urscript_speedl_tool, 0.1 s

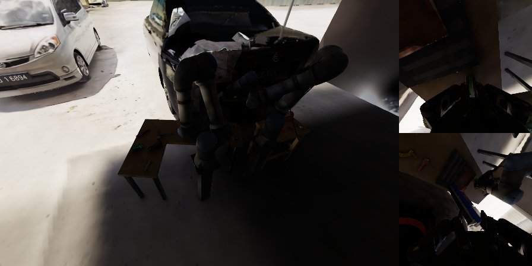R 140 636 985, -71 70 12, -59 -49 -63, 50. L -123 928 895, -22 97 11, -37 2 -93, 11. Camera 1448, 0 71 70, 100 0 0

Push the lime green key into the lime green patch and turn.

speedl(in_tool([0.000, 0.000, 0.000, 0.00, 0.00, 0.00]), a=5) # right
rq_move(109) # right
speedl(in_tool([-0.016, -0.001, -0.074, 0.00, 0.00, 0.00]), a=5) # left
rq_move(255) # left
